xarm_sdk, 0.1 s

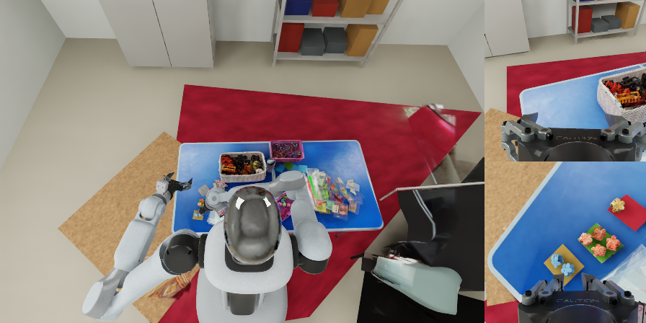R 280 228 47, 3 32 -95, 64 -74 -22, 28. L 417 316 242, 77 -24 -59, -30 -95 -1, 101. Camera -117 35 1432, 46 -2 -89, 0 -100 2
right.set_servo_cartesian([279.6, 227.8, 46.8, -166.7, -13.1, 37.7])
right.set_gripper_position(237)
left.set_servo_cartesian([416.8, 316.5, 242.3, -179.4, -53.9, -18.0])
left.set_gripper_position(850)

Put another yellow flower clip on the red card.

right.set_servo_cartesian([282.8, 199.7, 79.3, -167.2, -14.1, 41.4])
right.set_gripper_position(229)
